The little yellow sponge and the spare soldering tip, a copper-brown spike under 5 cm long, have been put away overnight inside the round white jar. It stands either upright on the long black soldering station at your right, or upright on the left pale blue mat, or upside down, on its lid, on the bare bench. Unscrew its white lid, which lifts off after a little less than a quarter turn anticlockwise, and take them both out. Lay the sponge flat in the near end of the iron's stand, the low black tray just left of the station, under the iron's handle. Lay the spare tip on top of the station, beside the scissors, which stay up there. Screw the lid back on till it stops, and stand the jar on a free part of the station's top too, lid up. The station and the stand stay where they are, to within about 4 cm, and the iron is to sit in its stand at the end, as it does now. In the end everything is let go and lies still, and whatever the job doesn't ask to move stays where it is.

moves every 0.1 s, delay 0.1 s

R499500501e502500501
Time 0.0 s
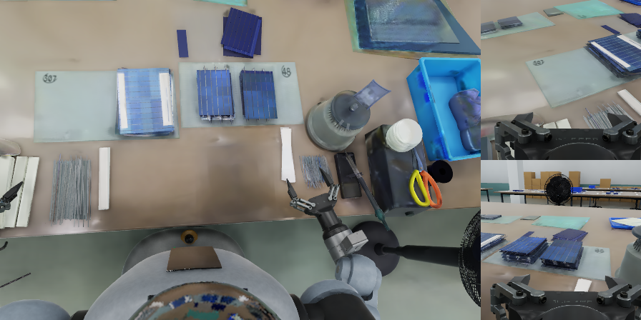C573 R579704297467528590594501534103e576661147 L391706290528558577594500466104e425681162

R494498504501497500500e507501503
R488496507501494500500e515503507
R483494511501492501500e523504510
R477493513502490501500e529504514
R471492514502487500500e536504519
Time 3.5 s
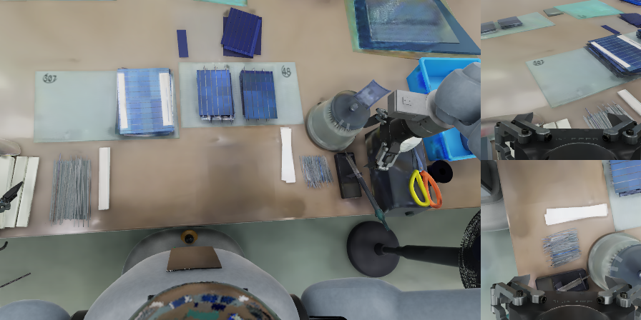C573 R609673305498600499512501599103e607545233 L391706290528558577594500466104e425681162

R504496500e496497498
hold
hold
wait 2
R513501506
R527503511
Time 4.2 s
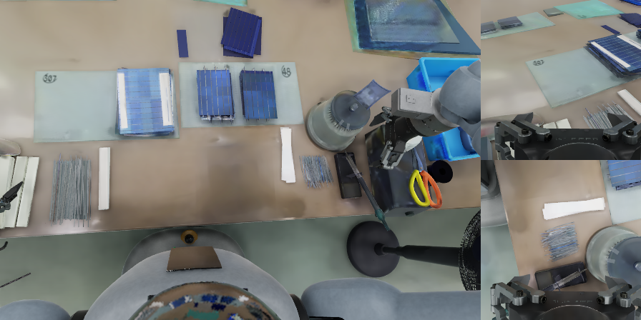C573 R611671306500600500513500599103e606544233 L391706290528558577594500466104e425681162

R547506519
R558507524
R565507528
R566507529
R566506528
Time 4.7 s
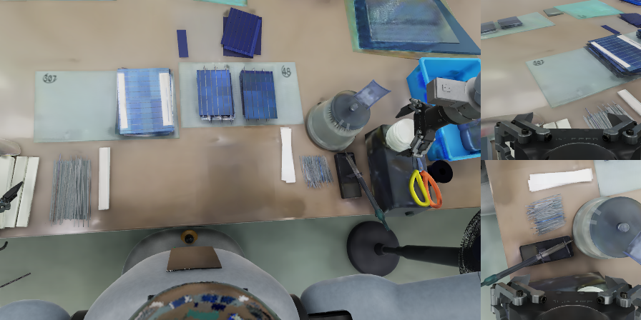C573 R635674315500600499513501599103e613553241 L391706290528558577594500466104e425681162

R566506528
R553504522
R540503516
R520501510
R508500504
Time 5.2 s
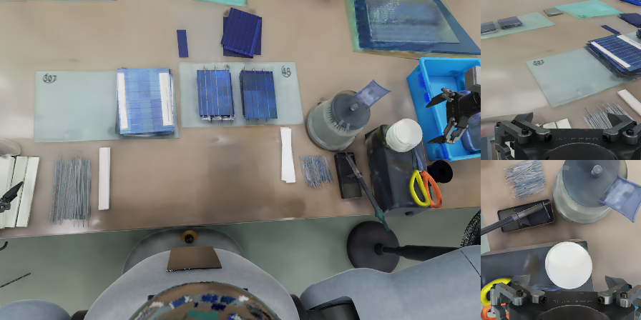C573 R660677325500600500513500599103e620565252 L391706290528558577594500466104e425681162

hold
hold
hold
R499512500
R498524500
R497538497
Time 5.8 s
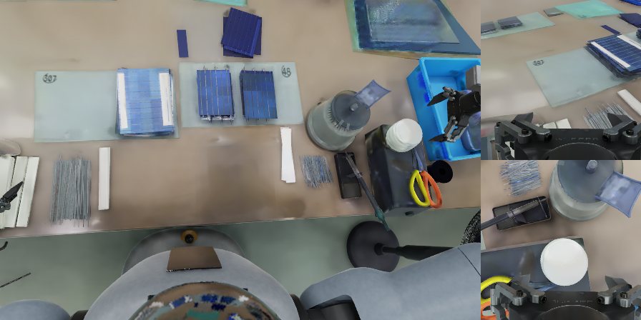C573 R661680326501600501514499599103e621567254 L391706290528558577594500466104e425681162

R496544498
R497538497
R498529497
R500514499500500500473
R500505499500500500473
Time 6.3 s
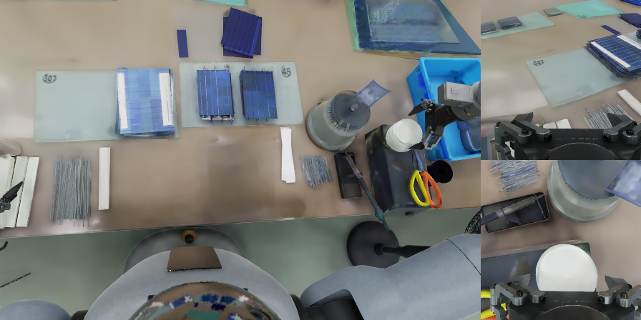C573 R660696326500600500514500599100e622573258 L391706290528558577594500466104e425681162

R500501500500500500480
R500501499500500500490
R500501499500500500490
R500501499500500500490
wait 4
R497489498 L514501502501503499500
R495477496 L528502503501507498500
R477478487 L550503506502513497500e494490491
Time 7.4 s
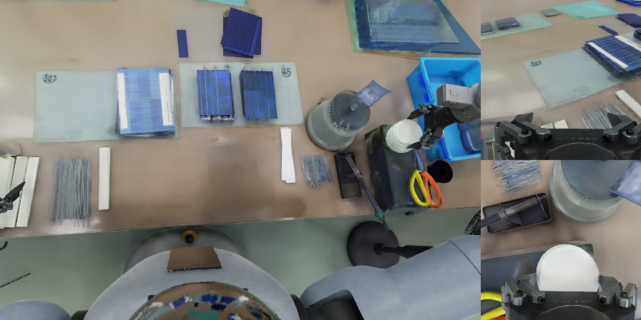C573 R659695324500600500514500599086e622572256 L395706290530557576593499464104e426681162

R460485477 L564503507503516496500e491487490
R441495465 L572506506502518496500
R434499462 L573505507503518496500
R428506468 L573503508503519496500
R426511473 L574503509503519496500e482500510
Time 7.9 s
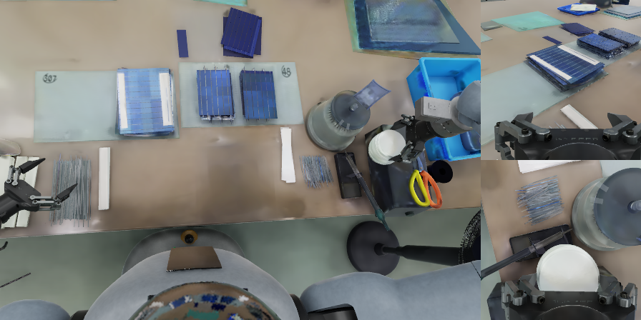C573 R636691312501600501515499599086e618558245 L428708293555551566579495438104e423679161

R425516480 L573503509504518496500e479501514
R426519486 L573504507503518495500
R427523489 L573503508503518495500
R427524490 L571503509503518496500
R428524491 L571504508503518496500
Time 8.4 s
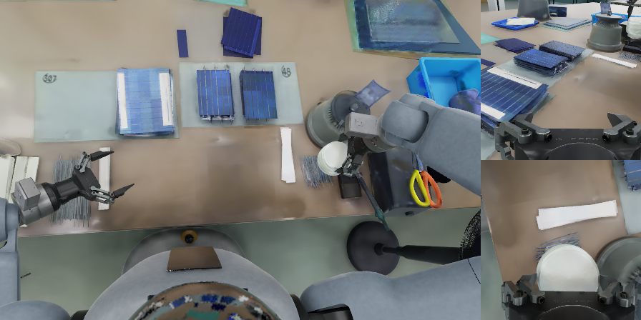C573 R600700305501600501515499599086e613555249 L465710297578542547554494416104e416683172

R429525491 L571504508504519495500e490518545
R430525491 L572504508503519495500e494518551
R431524491 L570505510503518496500
R448518493e461504541 L571505509503518496500
R463513495e458497532 L571505509503518495500
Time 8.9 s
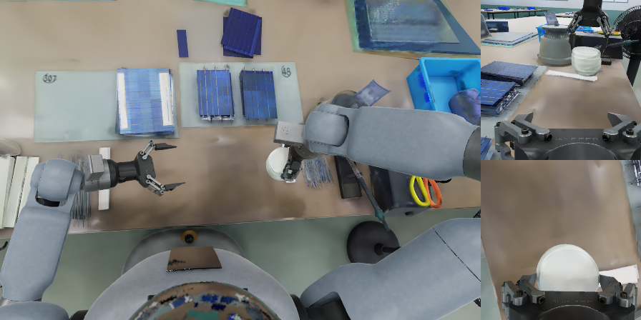C573 R565712302500600501515499599086e606562268 L502712300592533521523496403104e415692196

R485506500 L569505509503517496500
R495502500 L566506509502517496500e519509562
Re484493503 L550505506502513497500e510502551
Re480491504 L533506506501508499500
R501499503 L515504503500504499500
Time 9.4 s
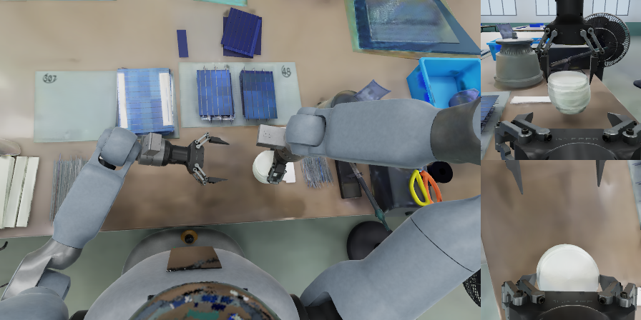C573 R559715301500600500514500599086e595561275 L533714303596526496496500400104e424698222

L505501501e499499508
Le495498503
hold
hold
hold
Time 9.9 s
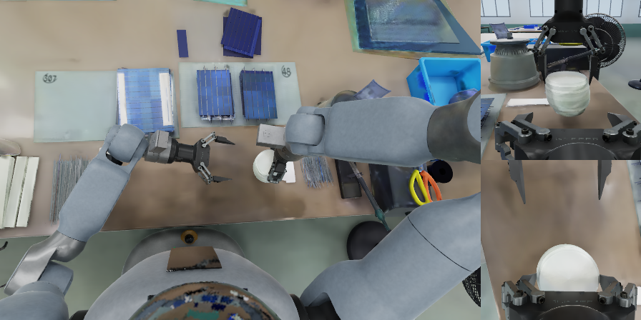C573 R559715302500600500514500599086e592560276 L536715303596526494494500400104e425698226

hold
hold
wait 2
L514503500
L528506499500500498500
L541508496
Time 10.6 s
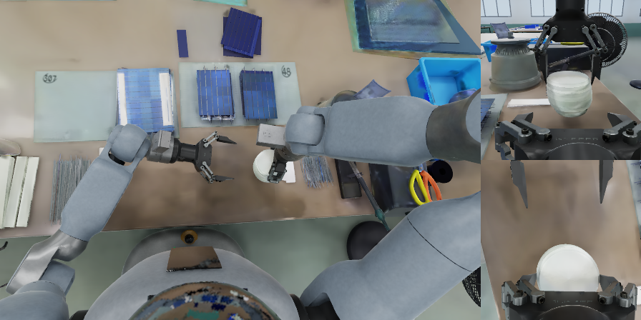C573 R559715302500600500514500599086e592559276 L539715303597525494494501400104e427699227

L544512497499500498500e517503510
L544510496e515501513
L540512496
L535509497
L530507498
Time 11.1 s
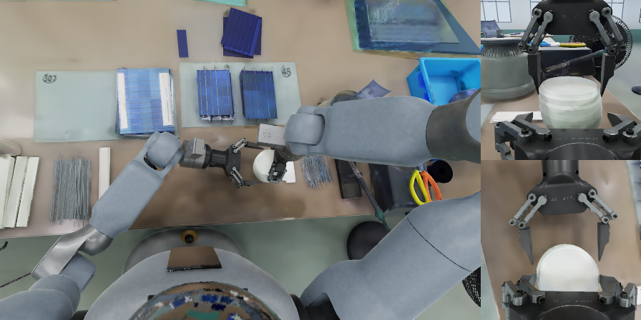C573 R559715302500600500514500599086e592559276 L561720301597522494494500400104e436700231

L515505500500500500474e498497512
L505502499500500500474e488495512
L498503501501500501481
L500502500500500501488
L499502500500500501488
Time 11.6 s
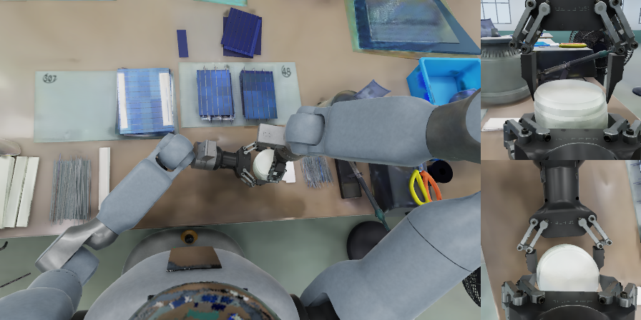C573 R559715302500600500514500599086e592559276 L567721301597522494494500400090e437699235

L499502500500500501488
L499502500
L499502500
L499502500
L499502500
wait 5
R500500499500492500490
R500500500500484500490
R500500499499474500490
R500500499499467500490
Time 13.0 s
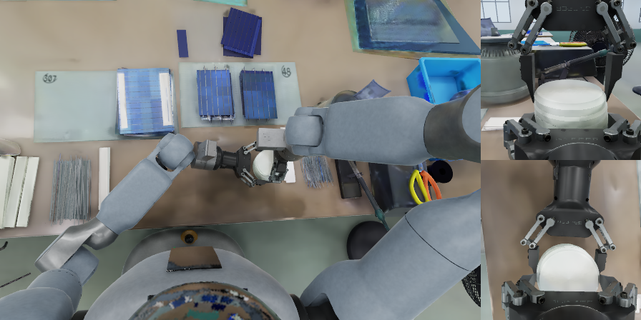C573 R559715302500600500496500600086e590558276 L567721301597522494494500400090e437699235

R500499500500465500490
R500499499500465500490
R500499499500464500490
R501500499500464500490
R500500500499465500490
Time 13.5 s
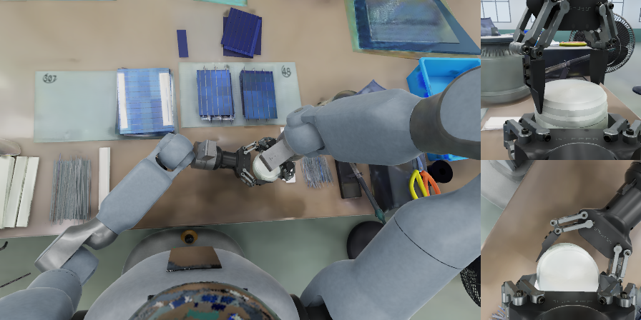C573 R559715302500600501435500576086e582556277 L566721301597522494494500400090e437699235

R501499500499465500490e500500500
R501499500500465500490e506501499
R500500500500466500490
R501501499500474500490 L502494499
R502501499499483500490 L503494499
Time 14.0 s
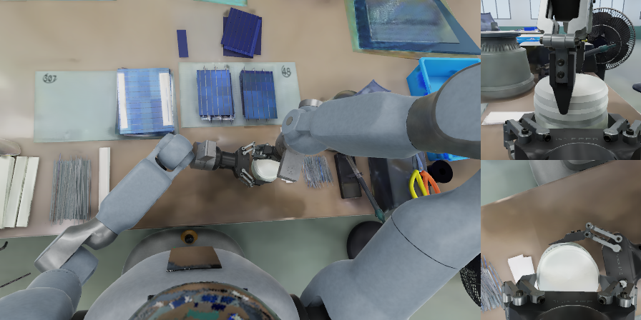C573 R558715302500600501403500523086e581555277 L566723301597524494494500400090e437699235

R502492499499492500490e511497493 L503495499
R501483500e513492486 L502496499
R500480500 L501497500
R500482500
R500490499
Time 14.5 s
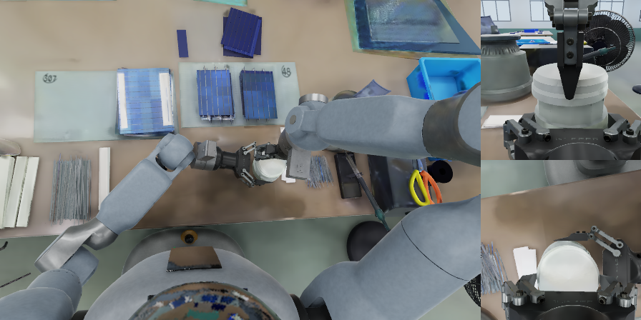C573 R559709302500600501401500511086e583552273 L566722301597523494494500400090e437699235

R499497496
R499501496
R499501496
R499501497
R499501497
R499501497
hold
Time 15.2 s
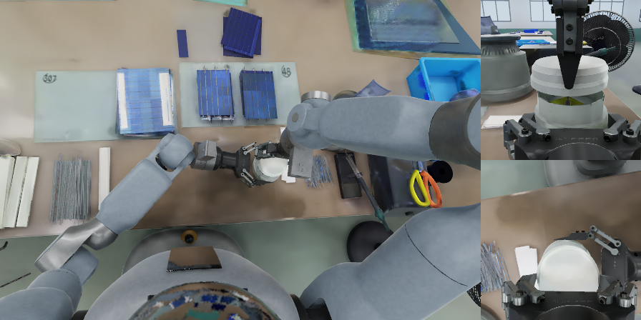C573 R559707302500600500401500512086e584550271 L566722301597523494494500400090e437699235

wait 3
R509500492500508500490
R518500484500516500490
R528499477500523499490
R532499473500527499490
R533500471500529500490
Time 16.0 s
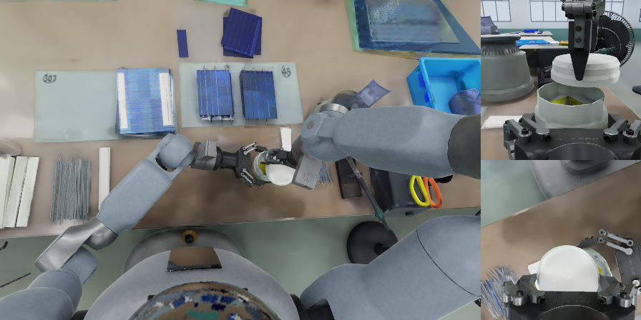C573 R567707295500600500407500537086e589549266 L566722301597523494494500400090e437699235

R532500471500529500490
R529504475500529500490
R526508478500528500490
R520517483500528500490
R516523486500529499490
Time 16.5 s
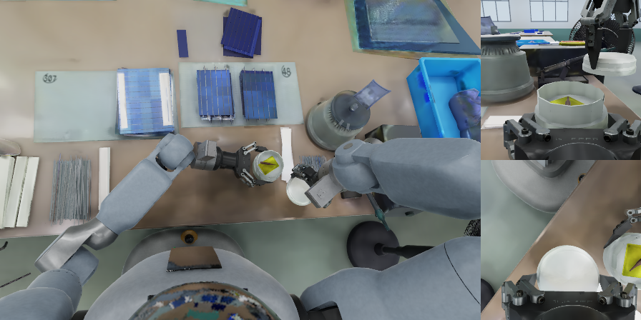C573 R581710282500600500439499579086e600551258 L566722301597523494494500400090e437699235

R510532490499525500490
R505538495499521500490
R503539500500512500490
R502537501e515538523
R502528501
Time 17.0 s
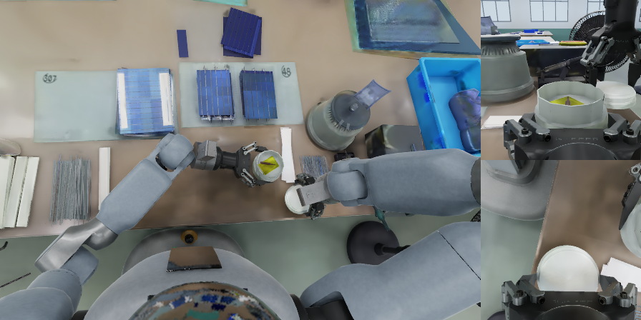C573 R584727278499600500471500596086e611565265 L566722301597523494494500400090e437699235

R502519502
R501509503501499499517
R501503503501499499517
R501500503500500500514
R501499502500500500505
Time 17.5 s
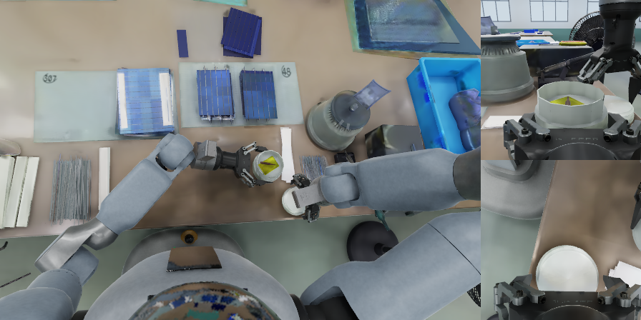C573 R585734278500600500470500596100e613573270 L566722301597523494494500400090e437699235

R501499503
R501500502
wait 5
R500489500
R500477500
R498469500500502500500
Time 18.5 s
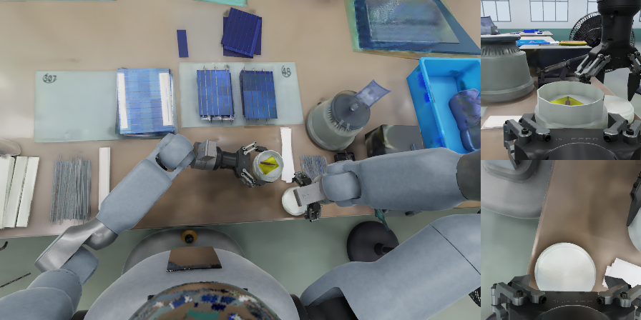C573 R585731279500600500470500596102e613570268 L566722301597523494494500400090e437699235

R496467500500504500500
R492458505500508500500
R488449509500511500500
R478455522501513500466
R469466532501514500466
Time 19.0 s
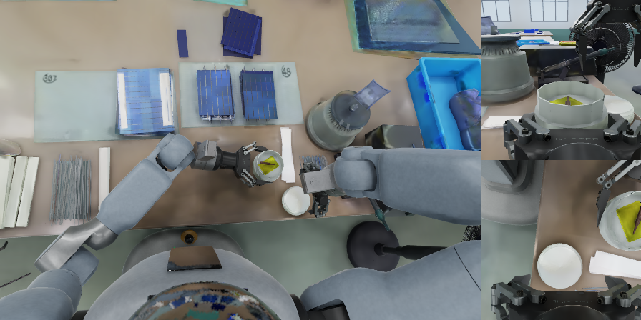C573 R581711282500600499485501599098e608555256 L566722301597523494494500400090e437699235

R465482540501513500460
R464494544501511500460
R472501533500508500460
R481501524501505500462
R491501511501503500477e485497511
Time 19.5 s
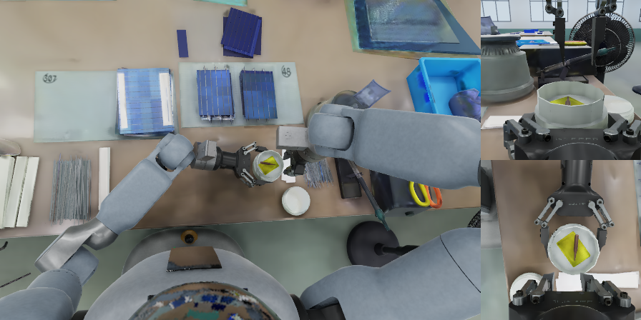C573 R566704299500600500505500600030e603555262 L566722301597523494494500400090e437699235

R497501504500501500489e487495505
hold
hold
hold
hold
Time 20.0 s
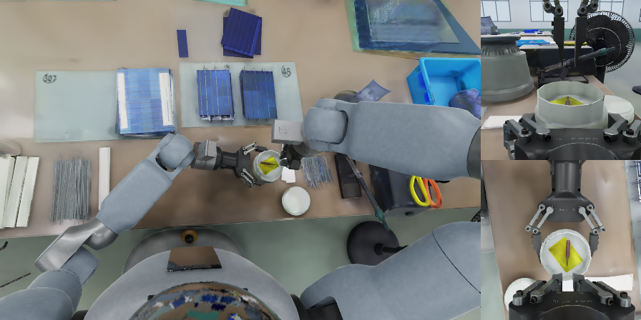C573 R564704302500600500507500600014e598554266 L566722301597523494494500400090e437699235

R487505501500502500500
R474510504500503500500
R476516504500502500500e474506526
R485521503e473507525
R495523501
R499522500
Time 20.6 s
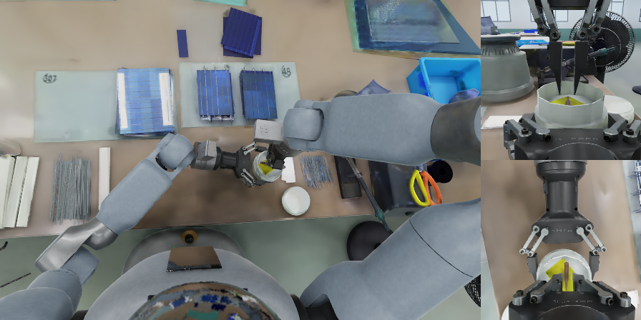C573 R556712303500600500510500599014e591557274 L566722301597523494494500400090e437699235

R500512500500501500486
R499504501500500500486e492500504
R499501500500500500493e492497502
R500500500500500500495
R500500500500500500495
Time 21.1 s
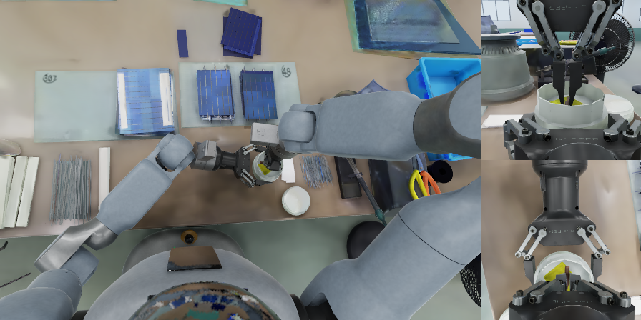C573 R555716303500600500511500599005e588559278 L566722301597523494494500400090e437699235

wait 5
R501490499
R503481499
R506473499 L499502500
R508470499e497475474 L498504500
R528478500e506480473 L498504500
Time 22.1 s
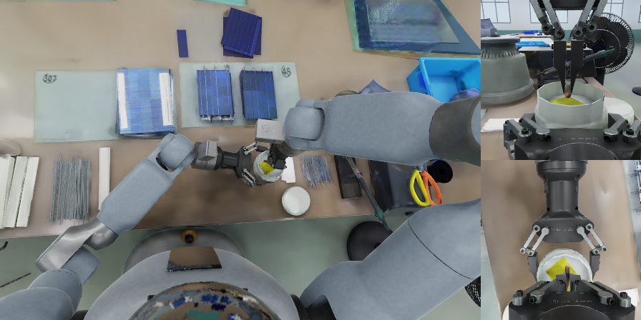C573 R557708303500600500510500599005e589554272 L567721301597522494494500400090e437699235

R548488500 L499503500
R562493497 L499502500
R566492500
R570489501
R573487502
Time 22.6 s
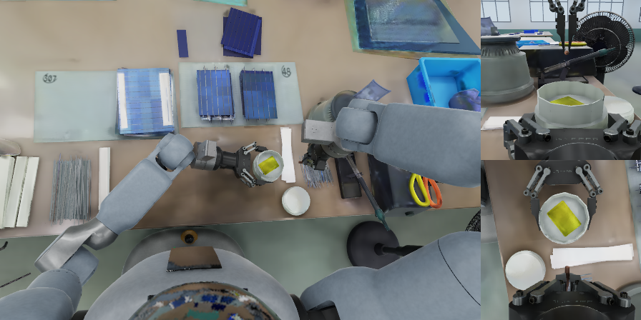C573 R584702301500600499509501600005e597549259 L566721301597522494494500400090e437699235

R574488503
R575489504
R575492504
R575495505
R573501505
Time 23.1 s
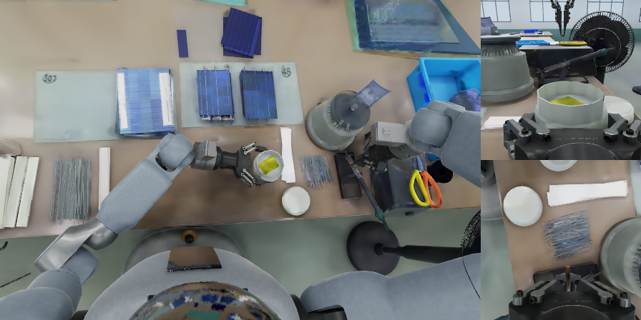C573 R620697301500600499509501600005e607550249 L566721301597523494494500400090e437699235

R571504506
R569508505
R569509506
R555508505
R541506504e517521500
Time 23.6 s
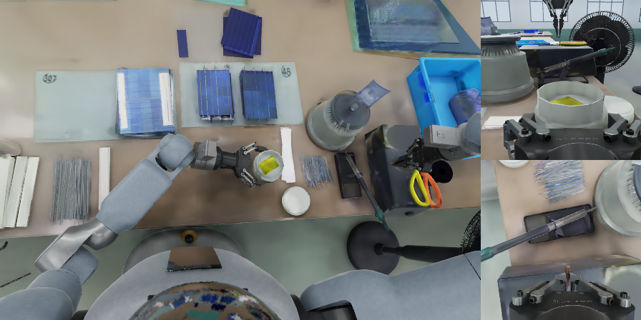C573 R653700302500600500510500599005e618561249 L566721301597523494494500400090e437699235

R520503503e510512498
R507501502
hold
hold
hold
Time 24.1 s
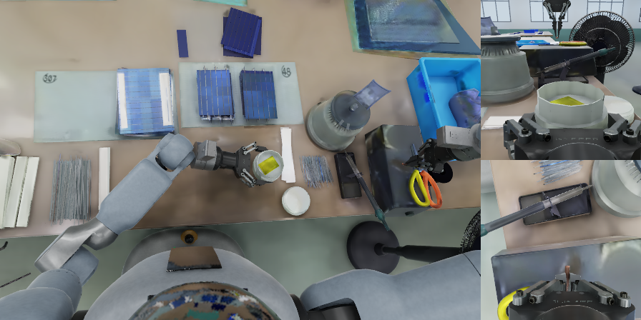C573 R661701303500600500511500599005e622565250 L566721301597523494494500400090e437699235

R500509500
R501518501
R501519500
R501514500
R501507500500500500514
R501503500500500500514
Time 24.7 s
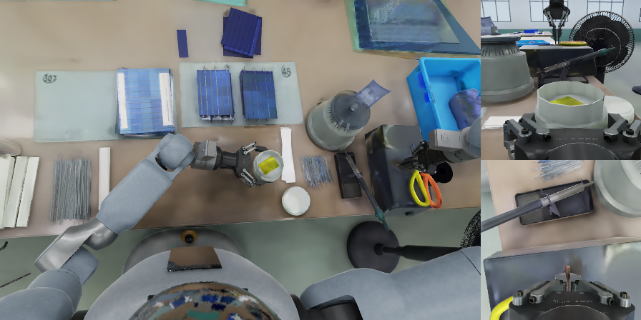C573 R661708303500600500510500599006e623569251 L566721301597523494494500400090e437699235

R501500501500500500512
hold
hold
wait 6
R500488500
R500477500
